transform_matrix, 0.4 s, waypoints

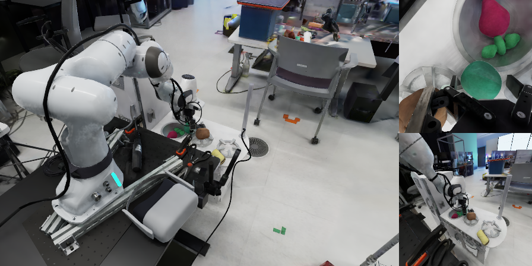R 655 87 30, -1 2 -100, 63 77 1, 87. Camera -253 -527 984, 63 38 -67, 51 -86 0
matrix: -0.773 0.634 -0.010 0.655 0.634 0.773 0.023 0.087 0.023 0.011 -1.000 0.030; gripper: 0.087

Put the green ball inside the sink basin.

matrix: -0.766 0.642 -0.006 0.657 0.642 0.766 0.001 0.085 0.005 -0.003 -1.000 0.027; gripper: 0.034
